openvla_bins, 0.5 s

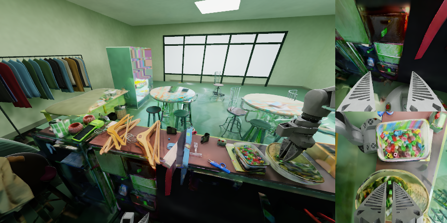R 613 244 612, 0 89 46, 10 -45 88, 18. L -176 592 662, 0 24 97, 100 1 0, 119. Base. Camera 597, 0 -89 -46

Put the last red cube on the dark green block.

81 121 123 129 211 172 49 128 128 128 128 128 128 253 128 128 128
